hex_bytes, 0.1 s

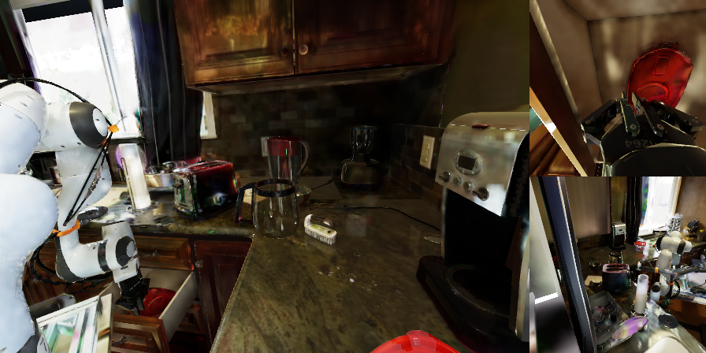R -508 661 633, 8 99 -9, 24 7 97, 19. Camera 733, -2 27 96, 100 6 0

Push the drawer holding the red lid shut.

7777C773280B89B7A1CAD
